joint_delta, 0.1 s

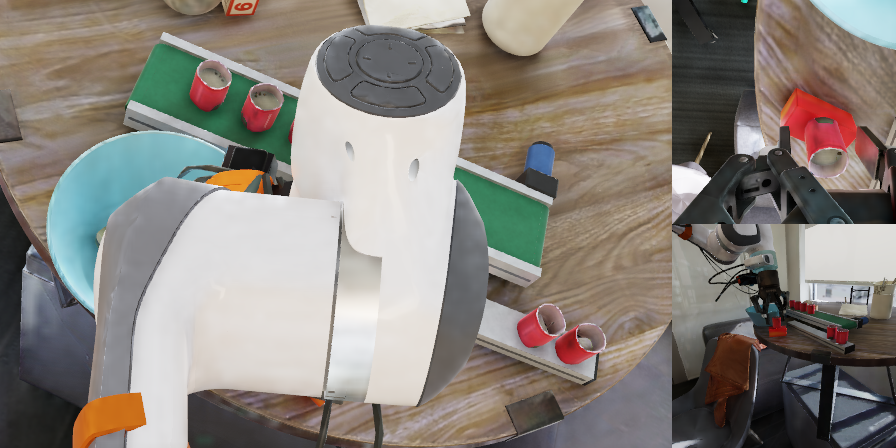R joints 4 1 -25 -115 -16 115 100, 501 -249 53, -10 -21 -97, 92 -38 -1, 54. Camera 298 0 711, 40 -34 -85, -14 -94 31

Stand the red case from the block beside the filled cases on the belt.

R501494500501476496506499
